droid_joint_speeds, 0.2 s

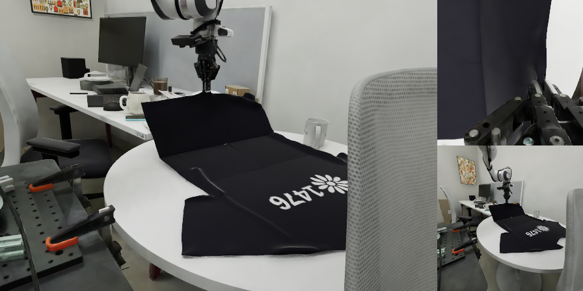R joints 15 41 10 -82 -11 124 31, 679 280 199, 4 -1 -100, 3 100 -1, 9. Camera 81 -541 345, 60 73 -33, 79 -61 6

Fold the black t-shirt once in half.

[-0.18, -0.37, -0.02, -0.13, 0.08, -0.23, -0.23, 1.00]
